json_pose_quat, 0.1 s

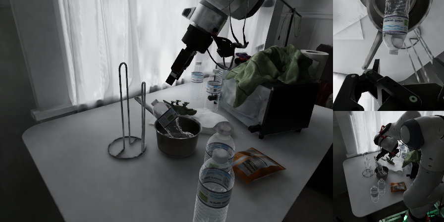R 575 87 219, 29 34 -89, -59 80 12, 88. Camera 120 491 412, 69 -58 -43, -63 -77 4
{"arm": {"position": [0.575, 0.087, 0.219], "rotation": [0.195, -0.291, 0.928, 0.124], "gripper": 0.088}}

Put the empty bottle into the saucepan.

{"arm": {"position": [0.565, 0.085, 0.247], "rotation": [0.181, -0.294, 0.930, 0.126], "gripper": 0.087}}
